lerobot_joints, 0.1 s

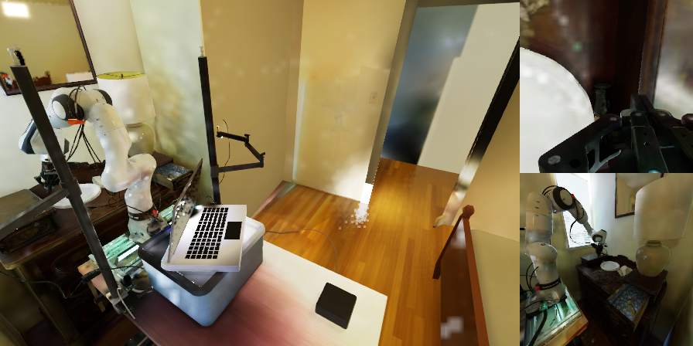R joints 12 15 0 -122 33 138 -15, 558 187 146, 0 38 -93, -6 93 38, 0. Camera -1014 479 856, 49 -73 -47, -83 -55 0
{"j1.pos": 12.3, "j2.pos": 15.1, "j3.pos": 0.0, "j4.pos": -122.4, "j5.pos": 32.5, "j6.pos": 138.1, "j7.pos": -14.5, "grip.pos": 0}

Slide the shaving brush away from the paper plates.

{"j1.pos": 10.7, "j2.pos": 21.0, "j3.pos": 0.0, "j4.pos": -115.9, "j5.pos": 34.1, "j6.pos": 137.2, "j7.pos": -15.9, "grip.pos": 0}
